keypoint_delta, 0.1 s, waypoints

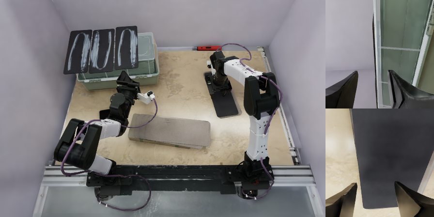R 260 929 582, 3 99 15, 98 -6 19, 59. L -189 753 572, 18 1 98, -1 100 -1, 47. Camera 966, -2 88 48, 100 3 0

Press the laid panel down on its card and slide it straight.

R501512500494499498503501499 L501499500498506501499497501
